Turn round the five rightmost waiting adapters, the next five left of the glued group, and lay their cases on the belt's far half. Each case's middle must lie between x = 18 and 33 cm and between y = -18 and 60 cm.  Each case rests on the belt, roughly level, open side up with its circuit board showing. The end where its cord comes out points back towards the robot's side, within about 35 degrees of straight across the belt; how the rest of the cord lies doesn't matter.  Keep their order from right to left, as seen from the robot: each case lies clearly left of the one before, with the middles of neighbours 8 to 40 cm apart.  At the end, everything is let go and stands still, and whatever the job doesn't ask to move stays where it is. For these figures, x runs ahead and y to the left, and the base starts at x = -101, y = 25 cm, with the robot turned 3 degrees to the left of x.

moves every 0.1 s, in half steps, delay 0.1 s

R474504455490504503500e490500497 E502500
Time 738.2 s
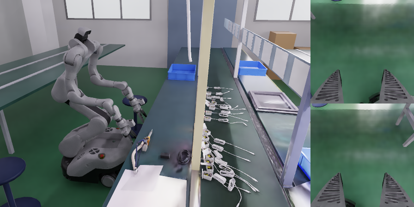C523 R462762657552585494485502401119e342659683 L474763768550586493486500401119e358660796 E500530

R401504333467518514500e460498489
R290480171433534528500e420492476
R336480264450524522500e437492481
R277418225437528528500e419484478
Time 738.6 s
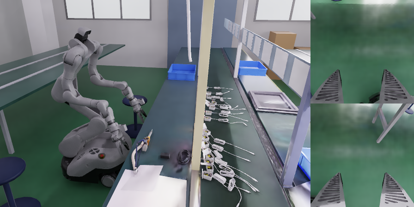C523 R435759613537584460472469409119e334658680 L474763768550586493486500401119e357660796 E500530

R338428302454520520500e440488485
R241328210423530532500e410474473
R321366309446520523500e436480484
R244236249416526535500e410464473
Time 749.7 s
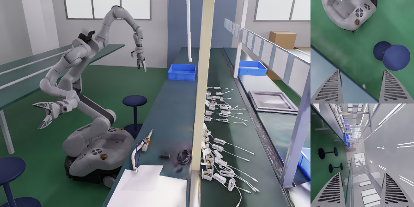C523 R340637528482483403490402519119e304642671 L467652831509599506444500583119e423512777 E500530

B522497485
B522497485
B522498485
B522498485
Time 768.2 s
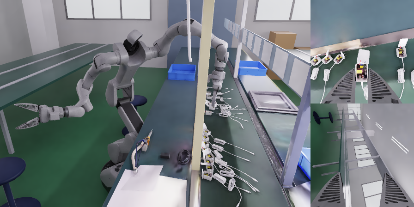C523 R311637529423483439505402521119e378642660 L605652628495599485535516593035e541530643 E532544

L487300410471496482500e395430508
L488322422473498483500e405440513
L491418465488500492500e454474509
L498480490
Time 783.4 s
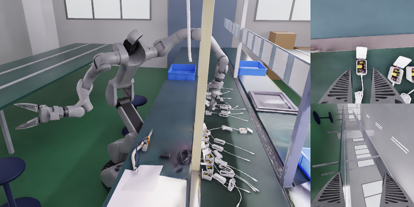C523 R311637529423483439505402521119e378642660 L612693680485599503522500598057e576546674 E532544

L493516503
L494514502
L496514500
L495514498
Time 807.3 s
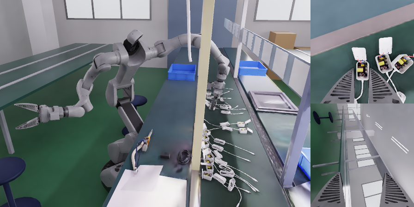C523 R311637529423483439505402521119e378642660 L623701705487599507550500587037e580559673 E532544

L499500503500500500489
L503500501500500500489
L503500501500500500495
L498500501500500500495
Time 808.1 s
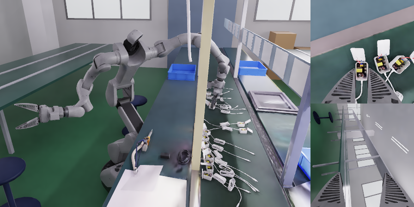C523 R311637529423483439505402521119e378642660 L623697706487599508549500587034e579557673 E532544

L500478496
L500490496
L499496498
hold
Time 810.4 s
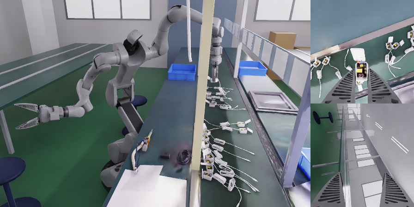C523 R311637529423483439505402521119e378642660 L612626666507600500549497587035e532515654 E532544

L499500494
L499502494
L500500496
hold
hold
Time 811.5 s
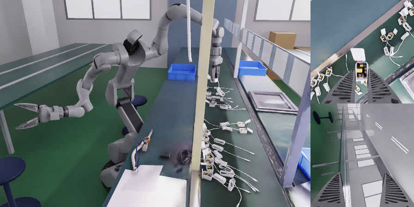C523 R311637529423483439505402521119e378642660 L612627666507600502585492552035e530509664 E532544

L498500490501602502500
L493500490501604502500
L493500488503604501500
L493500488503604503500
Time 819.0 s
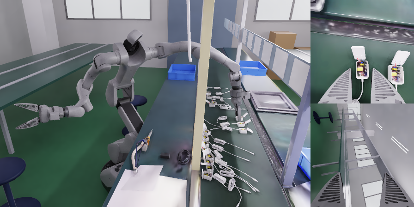C523 R311637529423483439505402521119e378642660 L661699655519598499497500400057e577574657 E532544

L498466494
L498466496
L498466496
L498470496
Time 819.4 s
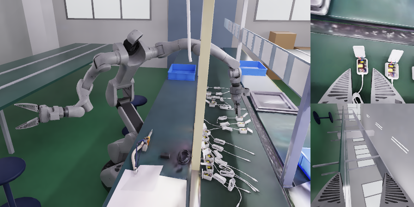C523 R311637529423483439505402521119e378642660 L660693655519598499497500400057e576568657 E532544

L502470495497484499500
L503470497493468499500
L504468498491462499500
L504468500491460499500
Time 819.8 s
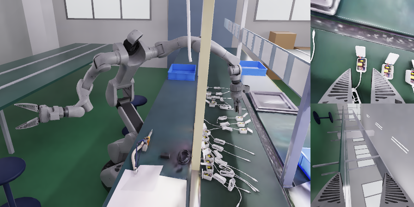C523 R311637529423483439505402521119e378642660 L660687655519598499517495402057e575561658 E532544

L504478500487430499500
L503490501480400500500
L500498504478388501500
L501498506478388501500
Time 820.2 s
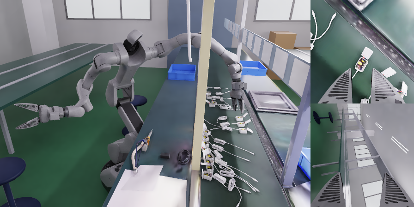C523 R311637529423483439505402521119e378642660 L660685654520598498568485429057e574555660 E532544

L499498509479388502500
L498498510479388502500
L498498510490434502500
L498500510498480501500e497502493
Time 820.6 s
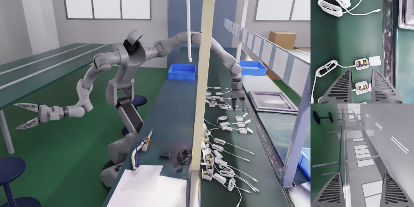C523 R311637529423483439505402521119e378642660 L661685655520598499597480490057e573552660 E532544

hold
L497502497
hold
hold
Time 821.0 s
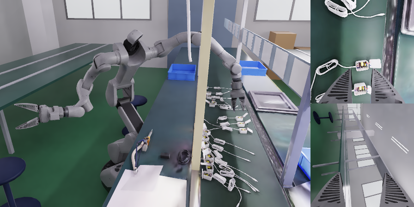C523 R311637529423483439505402521119e378642660 L661685655520598499597480490057e573552660 E532544

hold
L501502513501494502500e503504501
L508502553501478502500e508508509
L510504609503454503500e513512520
L500508652504434505500e521516533
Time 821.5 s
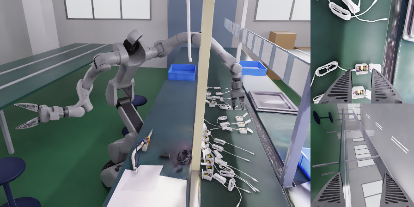C523 R311637529423483439505402521119e378642660 L662685664519598502598481506057e575554662 E532544

L480510681505420507500e522520541
L450512692505412511500e523522549
L422514682502408514500e525526552
L401514658499406518500e521528554
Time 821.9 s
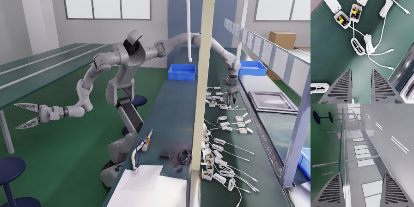C523 R311637529423483439505402521119e378642660 L654687701508599513578486561057e579558670 E532544

L388514623495412519500e519528553
L390510589493420518500e515526550
L404506555492434517500e512522543
L426504530493450514500e508518534
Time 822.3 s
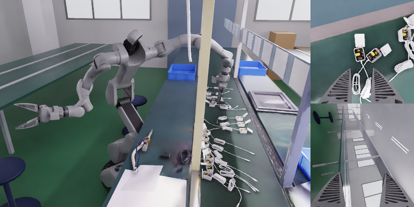C523 R311637529423483439505402521119e378642660 L632690720488599506531498595057e582562679 E532544

L454502515495470509500e504512520
L481500506497486503500e501504508
L496500500
hold
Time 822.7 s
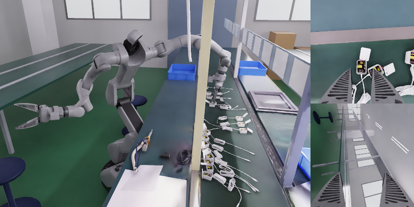C523 R311637529423483439505402521119e378642660 L628690722485599503522500598057e583564682 E532544

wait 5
L496506500500500500495
L489514500502500499495
L489518500502502499490
L493514499500502500493
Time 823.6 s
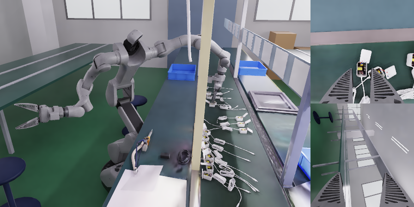C523 R311637529423483439505402521119e378642660 L625692722484599504521499598048e583564682 E532544

L495514498
L497510497
L497510499
L499512498
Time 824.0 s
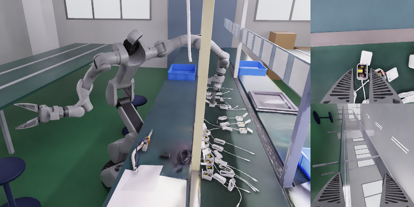C523 R311637529423483439505402521119e378642660 L625694722484599504522500598044e583564682 E532544

L499514498
L500514500
L500512500
L502512499
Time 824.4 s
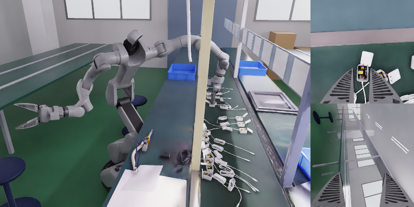C523 R311637529423483439505402521119e378642660 L624696722484599504522500598044e583565682 E532544

L502510499
L501510502
L502508499
L502508499
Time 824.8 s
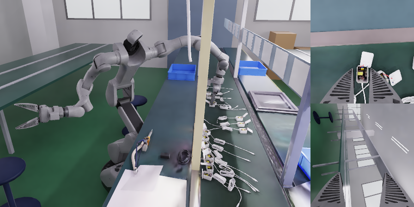C523 R311637529423483439505402521119e378642660 L624698722484599504522500598044e583566683 E532544

L502508499
L502508499
L502506499
L502506499
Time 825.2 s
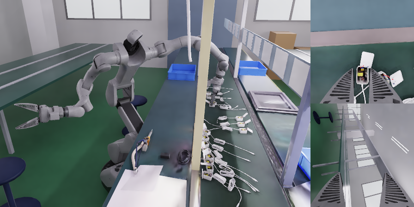C523 R311637529423483439505402521119e378642660 L624699722484599504522500598044e583567683 E532544

L504506498
L501508497
L502508499
L502508499
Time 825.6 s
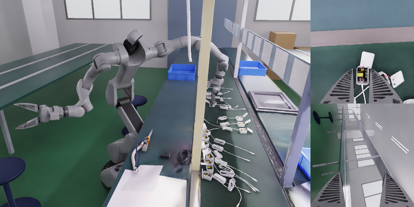C523 R311637529423483439505402521119e378642660 L623700722484599504522500598044e583567683 E532544

L502506499
L504504498
L504504498
L504502498
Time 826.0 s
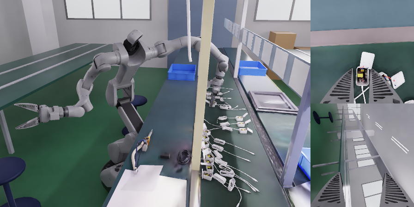C523 R311637529423483439505402521119e378642660 L623700722484599504522500598044e583568683 E532544

hold
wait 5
L500500500500500500495
L500500500500500500495
L500500500500500500489
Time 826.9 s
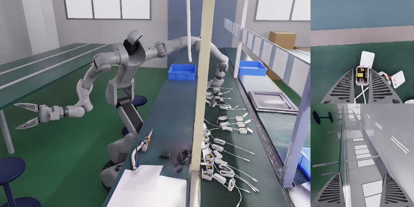C523 R311637529423483439505402521119e378642660 L624701722484599504522500598039e583568683 E532544

L500500500500500500489
L500500500500500500489
L500500500500500500495
L500500500500500500495
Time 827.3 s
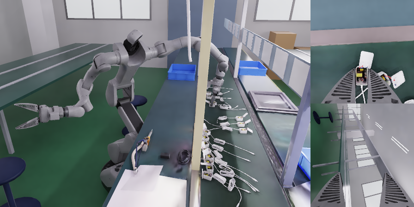C523 R311637529423483439505402521119e378642660 L624701722484599504522500598034e583567683 E532544

L500488500500500500495
L500476500500500500505
L498470501
L496468500
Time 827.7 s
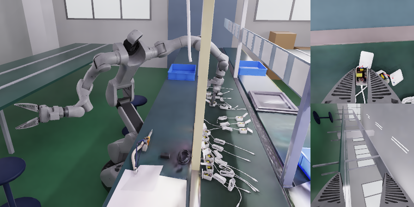C523 R311637529423483439505402521119e378642660 L624697722485599504522500598034e583565683 E532544

L496476502
L504480500498500496500
L510478502499500494500
L518474497498500490500
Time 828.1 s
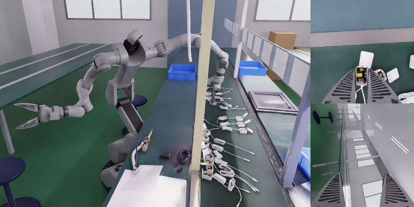C523 R311637529423483439505402521119e378642660 L625693722487599503522499598034e582560683 E532544

L521474493498500490500
L521474493498500490500
L520474496498500490500
L520474496498500490500
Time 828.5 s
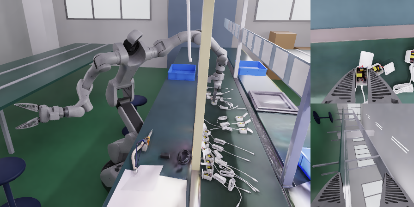C523 R311637529423483439505402521119e378642660 L629688722494600502522499598034e580553684 E532544

L517478495497500493500
L515476495497500493500
L514474496499500492500
L515472494499500492500
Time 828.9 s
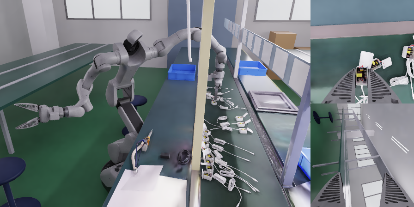C523 R311637529423483439505402521119e378642660 L632684721499600501522499598034e578548685 E532544

L517472493499500494500
L512478497
L511478500498500496500
L511476500498500494500
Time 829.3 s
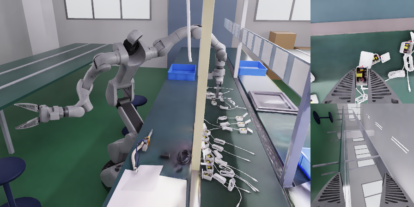C523 R311637529423483439505402521119e378642660 L635679720503600501522499598034e576543685 E532544

L514472496497500493500
L514472496499500494500
L510478498
L506490499
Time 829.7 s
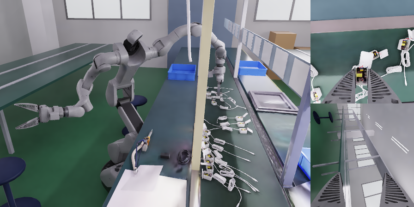C523 R311637529423483439505402521119e378642660 L637674719507600499522499597034e575540685 E532544

L499496503
L497498503
L497500503
L496500502
L496500502
hold
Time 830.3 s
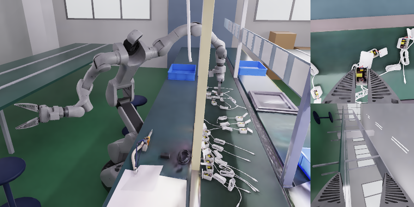C523 R311637529423483439505402521119e378642660 L638674719507600500522499598034e575540685 E532544

hold
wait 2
L498490494e494488496
L491458474500502500500e481468482
L480418450498504501500e462444462
